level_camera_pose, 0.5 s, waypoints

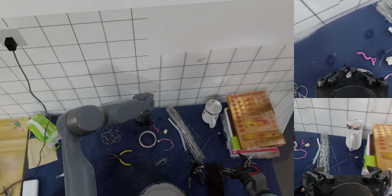R 334 1160 326, -27 56 78, 94 0 33, 103. L -41 1274 508, 0 100 0, 95 0 -33, 13. Camera 1287, -2 88 48, 100 2 0
R583790332473556578594500533103 L490819377500600500595500467013

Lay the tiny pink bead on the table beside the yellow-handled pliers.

L489819377500600501595500467000
